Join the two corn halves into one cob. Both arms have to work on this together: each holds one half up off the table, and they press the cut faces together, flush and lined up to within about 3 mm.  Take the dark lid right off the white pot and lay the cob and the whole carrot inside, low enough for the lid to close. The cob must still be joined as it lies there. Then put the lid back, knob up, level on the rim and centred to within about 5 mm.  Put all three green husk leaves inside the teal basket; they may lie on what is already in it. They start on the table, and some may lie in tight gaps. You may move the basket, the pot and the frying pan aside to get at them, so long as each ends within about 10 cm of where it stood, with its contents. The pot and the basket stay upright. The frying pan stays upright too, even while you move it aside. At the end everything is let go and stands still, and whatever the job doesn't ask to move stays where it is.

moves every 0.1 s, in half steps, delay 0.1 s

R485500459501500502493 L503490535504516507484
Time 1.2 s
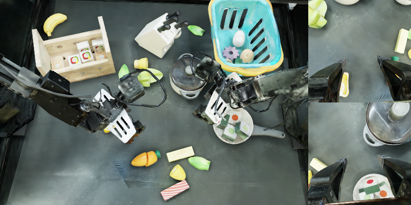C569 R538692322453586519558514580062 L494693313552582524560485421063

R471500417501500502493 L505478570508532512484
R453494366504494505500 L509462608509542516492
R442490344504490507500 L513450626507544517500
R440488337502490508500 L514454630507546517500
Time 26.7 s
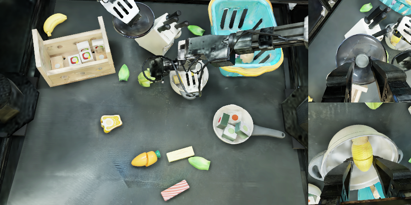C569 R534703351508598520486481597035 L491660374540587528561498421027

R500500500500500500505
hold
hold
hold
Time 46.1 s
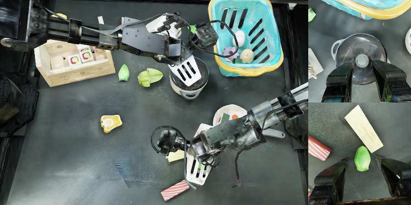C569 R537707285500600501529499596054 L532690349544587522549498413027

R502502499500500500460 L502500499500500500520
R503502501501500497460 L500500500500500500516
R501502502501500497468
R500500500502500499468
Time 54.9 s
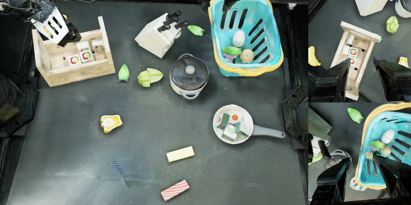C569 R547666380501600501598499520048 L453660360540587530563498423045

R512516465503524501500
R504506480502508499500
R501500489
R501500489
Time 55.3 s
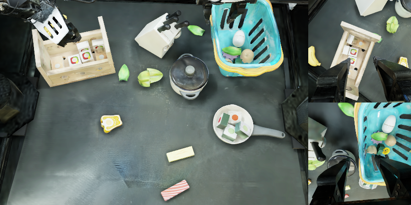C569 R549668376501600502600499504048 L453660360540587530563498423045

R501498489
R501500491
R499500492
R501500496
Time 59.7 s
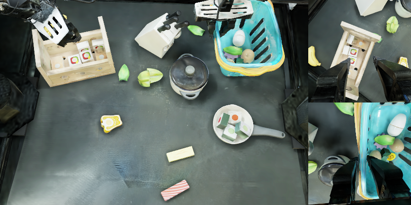C569 R551682374501600500600499506016 L453660360540587530563498423045

R550498493500518500490
R553500489500520500490
R553500489500520500490
R545500490500516500490
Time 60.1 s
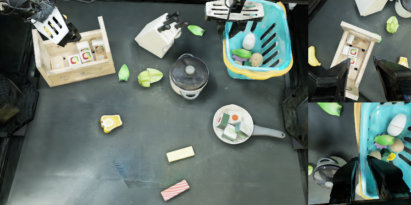C569 R558682373501600500600499496016 L453660360540587530563498423045

R537500492500512500490
R523502493500508500490
R513502494
R506502494
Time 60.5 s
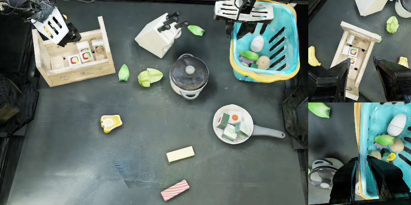C569 R563682372501600500600499490016 L453660360540587530563498423045

R506502494
R506502494
R506502494
R503502497
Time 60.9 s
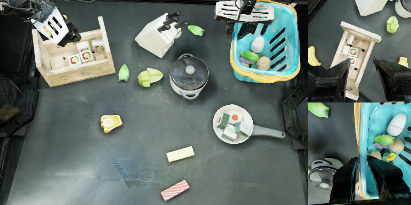C569 R563682372501600500599499489016 L453660360540587530563498423045

hold
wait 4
R500500500500500500530
R500500500500500500530
R500500500500500500523
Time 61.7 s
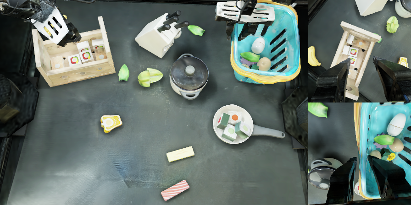C569 R564682372501600500599499489031 L453660360540587530563498423045

R502502499500500500505
hold
hold
hold
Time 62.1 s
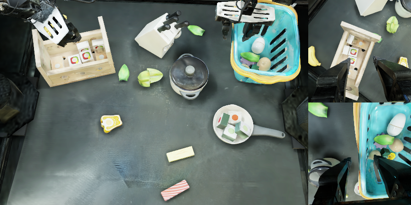C569 R564682371501600500599499489045 L453660360540587530563498423045

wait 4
R500476500
R500452500
R482420523503478503509
R463402541504456507509
R447418563505436509505
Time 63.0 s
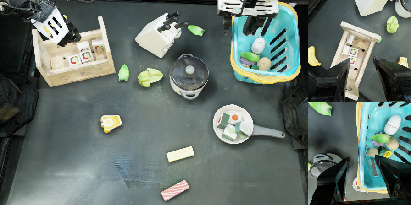C569 R563673373500600501600500497051 L453660360540587530563498423045

R439446572505428509500
R442494569509424508500
R446532561511424507500
R452570549511422509500
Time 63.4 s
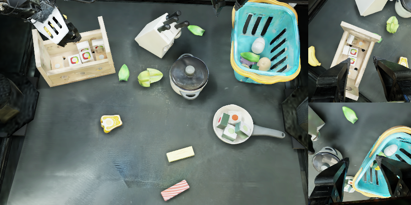C569 R554667384495600503591503542053 L453660360540587530563498423045

R459588542511422509500
R467604536513424508500
R472610530513424507500
R476596524510438505500
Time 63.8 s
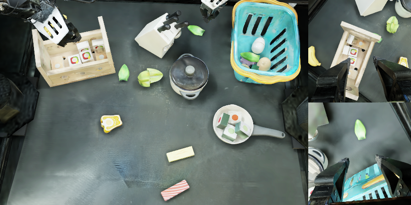C569 R548683392488599506558502582053 L453660360540587530563498423045

R481578519506452506500
R487544511504472505500
R493518504501490502500
R496506499
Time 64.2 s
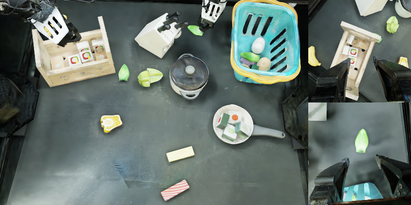C569 R545694395484598506534500594053 L453660360540587530563498423045

R496502499
hold
R496500499
hold
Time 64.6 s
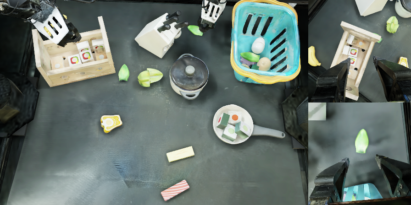C569 R545695395484599505533500594053 L453660360540587530563498423045

R496498499
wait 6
R495518506500502506500
R491536511499502509500
R491552511497502509500
R496560508496504508500
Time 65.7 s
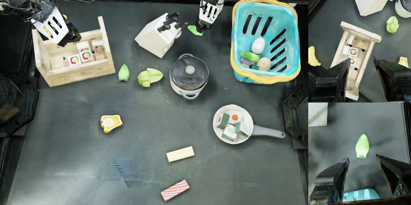C569 R543698396480598505533502595053 L453660360540587530563498423045

R499552503
R497542499
R501524497
R505514494
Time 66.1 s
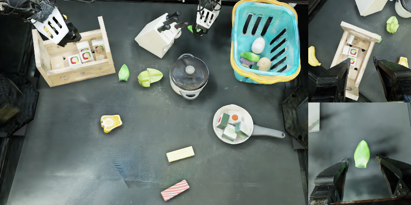C569 R541705397477597505534503594053 L453660360540587530563498423045

R505508494
R505508494
R506508494
R505506494
R505506494
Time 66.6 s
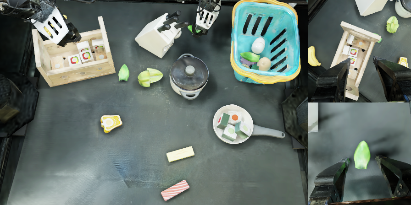C569 R541706397477597505534504594053 L453660360540587530563498423045

R503504497
R504502499
R503504497
R503504497
R503502497
hold
R502502499499500498460
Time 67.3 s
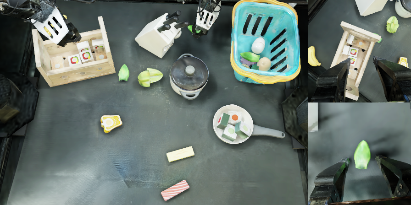C569 R542706397476597505534504594053 L453660360540587530563498423045

R502500499499500498460
R499502498499500498460
R499502498499500498467
R499502498500500500467
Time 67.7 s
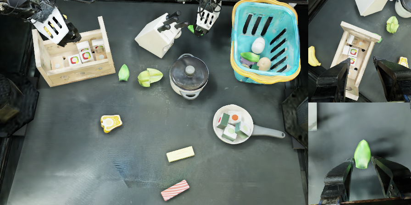C569 R542707397477597505534503594034 L453660360540587530563498423045

R499502498500500500467
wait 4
R499478498
R497456499
R505422496500502500490
R505386503505504503490
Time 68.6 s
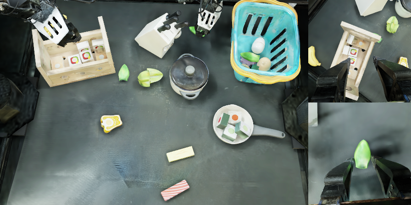C569 R544705395480598502535505594034 L453660360540587530563498423045

R519354500510510505490
R537342490512514505490
R554338485514516504490
R569348478513518502490
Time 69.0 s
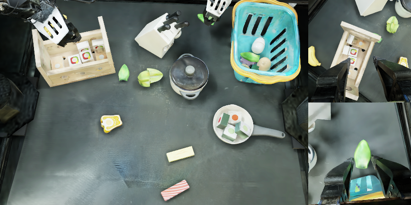C569 R548684393481598506540502591034 L453660360540587530563498423045

R592388467513520500490
R613420460513520502490
R628472455511520501490
R632508454511522501490
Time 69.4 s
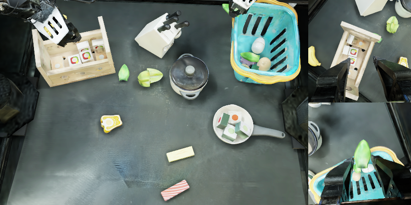C569 R564667385482597514550497587034 L453660360540587530563498423045

R602564465509518501490
R569602478507512502490
R534624494505506503490
R514626504
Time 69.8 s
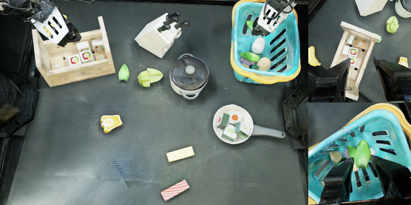C569 R581679377484597518557494582034 L453660360540587530563498423045

R505594509
R502560508
R501528510
R501512508
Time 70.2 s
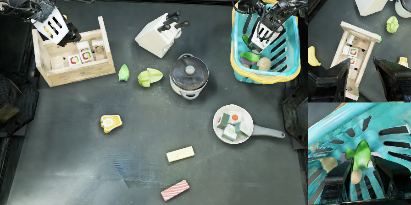C569 R582695377484597520558493581033 L453660360540587530563498423045

R501504508
R501500508
R501500508
R501500508
R501498508
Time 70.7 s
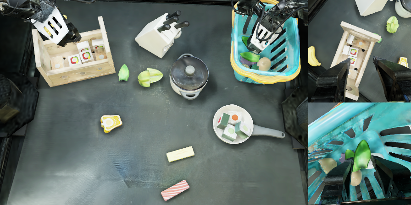C569 R582696377484597520558493581033 L453660360540587530563498423045

R500498506
R500498506
R497496505
R499498503
